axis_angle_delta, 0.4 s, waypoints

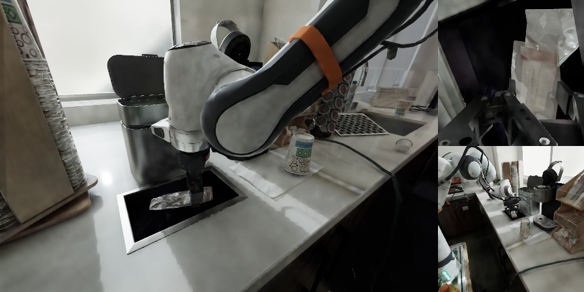R 597 327 1, 16 -6 -99, -92 34 -17, 49. Camera 265 487 313, 74 -53 -42, -57 -82 3

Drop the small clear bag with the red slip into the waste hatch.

position: -0.2 -0.1 0.1; gripper: 6.6
